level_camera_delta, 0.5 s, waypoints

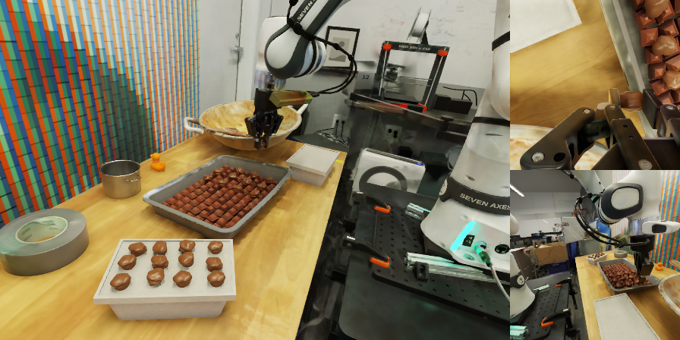R 49 309 832, -2 100 1, -75 -1 -66, 24. Camera 414, 4 43 90, 100 -9 0

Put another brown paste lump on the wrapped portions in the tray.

R419512480498491497499
